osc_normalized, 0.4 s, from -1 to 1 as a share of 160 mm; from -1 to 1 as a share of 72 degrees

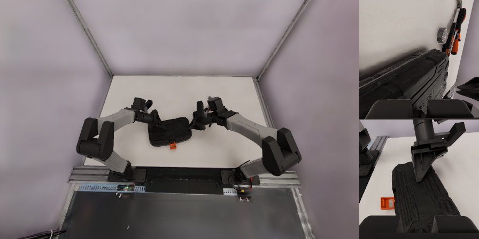R 248 -39 105, 1 88 -48, 100 -4 -5, 10. L 250 111 75, 12 -79 -60, 11 -59 80, 1. Camera -123 14 843, 49 1 -87, 2 -100 0

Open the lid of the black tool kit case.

[-0.007, -0.014, -0.006, -0.001, 0.002, -0.006, 0.72, -0.225, -0.067, 0.003, -0.004, -0.005, -0.113, 0.92]
